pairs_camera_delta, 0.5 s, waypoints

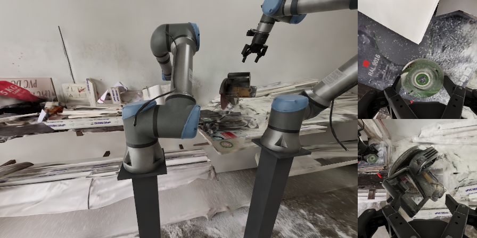R 465 -374 853, -8 71 70, 98 -6 17, 87. L 69 -109 1168, 2 96 28, 78 -20 60, 83. Camera 312, -1 -96 -29

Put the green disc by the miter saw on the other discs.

L: position x=+0 y=-6 z=-2 rotation rx=+0.0 ry=+0.1 rz=+0.0 grip=+4
